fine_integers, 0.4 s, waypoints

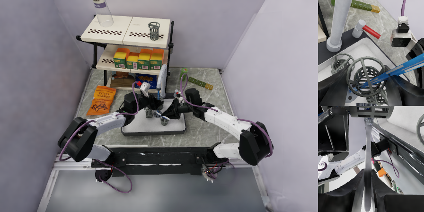R 210 -19 188, 13 89 -43, -30 -38 -88, 13. L 315 10 180, 61 -78 -15, -67 -60 44, 56. Camera -131 33 864, 51 -3 -86, -3 -100 2
20977,-1935,18763,-19804,3861,654,1278,31466,1023,17992,18549,-4200,12677,5602

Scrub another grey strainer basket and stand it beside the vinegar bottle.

15335,-7433,23498,-19799,3898,532,0,31511,1070,18008,18601,-4194,12678,1484
